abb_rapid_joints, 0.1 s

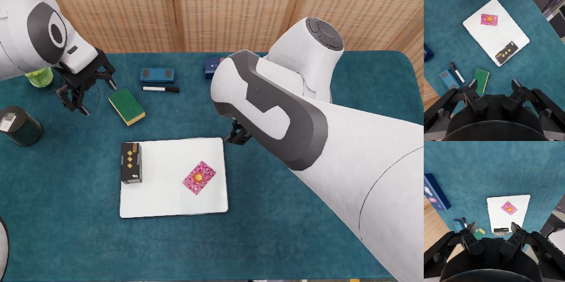R joints 14 7 1 -127 30 135 36, 523 -53 200, -2 37 -93, -100 -3 0, 85. L joints -1 23 8 -106 -14 116 93, 585 275 169, -18 -19 -97, -83 56 4, 85. Camera 213 -19 857, 37 0 -93, 4 -100 1
T_ROB_R: MoveAbsJ [13.8,7.0,0.7,-127.1,30.4,134.6,36.1], vmax, fine, tool0;
T_ROB_R: g_MoveTo 84.7;
T_ROB_L: MoveAbsJ [-1.3,22.6,8.2,-106.1,-14.5,116.1,93.1], vmax, fine, tool0;
T_ROB_L: g_MoveTo 84.9;

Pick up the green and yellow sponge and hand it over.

T_ROB_R: MoveAbsJ [13.7,7.0,0.6,-126.8,30.5,134.3,36.6], vmax, fine, tool0;
T_ROB_R: g_MoveTo 85.0;
T_ROB_L: MoveAbsJ [1.7,36.4,6.1,-88.3,-15.5,108.8,99.8], vmax, fine, tool0;
